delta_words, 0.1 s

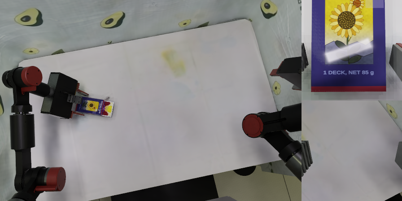R 381 688 203, -7 95 29, 86 20 -46, 70. L -259 942 181, 44 90 -7, -16 0 -99, 70. Camera 976, 0 98 20, 100 0 0

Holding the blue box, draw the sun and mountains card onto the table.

R right 0 L left 1 down 3 tipaway 0
